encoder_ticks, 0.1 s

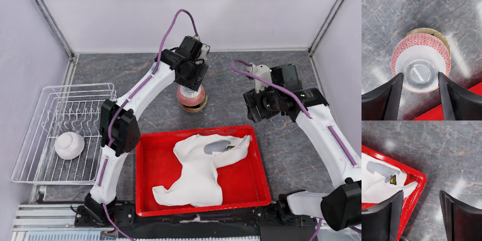R joints 13 74 69 -49 -9 -13, 299 -212 199, 52 30 -80, 50 -87 0, 56. L joints -34 130 127 -54 -3 -4, 450 3 149, 47 -26 -84, -49 -87 0, 49. Camera -152 15 957, 48 3 -87, 0 -100 -3
2195,2894,2834,1488,1941,1898,56,1662,3531,3497,1430,2011,2000,49

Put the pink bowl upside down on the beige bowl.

2195,2894,2834,1488,1941,1898,57,1655,3557,3490,1452,2003,1996,7
